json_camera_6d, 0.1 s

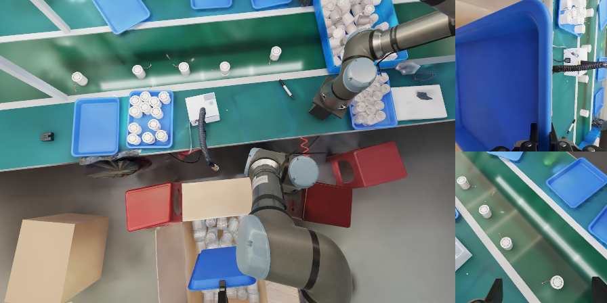R 241 -594 716, -41 -12 90, 56 -82 15, 87. L -19 482 804, -7 -66 75, -7 -75 -66, 13. Camera 1216, 0 -17 -98
{"right": {"position": [0.241, -0.594, 0.716], "rotation": [-0.720, -0.567, -0.399, 0.559, -0.815, 0.150], "gripper": 0.087}, "left": {"position": [-0.019, 0.482, 0.804], "rotation": [-0.995, 0.100, -0.004, -0.072, -0.747, -0.661], "gripper": 0.013}}

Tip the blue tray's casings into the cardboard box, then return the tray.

{"right": {"position": [0.241, -0.594, 0.716], "rotation": [-0.720, -0.567, -0.399, 0.559, -0.815, 0.150], "gripper": 0.087}, "left": {"position": [-0.017, 0.491, 0.803], "rotation": [-0.995, 0.099, -0.009, -0.065, -0.721, -0.690], "gripper": 0.000}}
